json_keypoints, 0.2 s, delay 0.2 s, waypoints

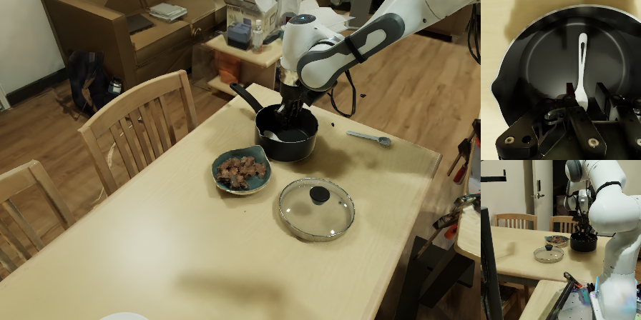R 674 157 90, 0 -2 -100, 18 98 -2, 32. Camera 359 1027 800, 35 -63 -69, -86 -50 2
{"arm": {"points": [674.0, 159.6, 209.8, 669.2, 131.7, 90.4, 678.8, 182.3, 89.3]}}

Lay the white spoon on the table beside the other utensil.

{"arm": {"points": [685.7, 161.0, 158.4, 682.8, 135.1, 38.4, 692.2, 185.6, 38.3]}}
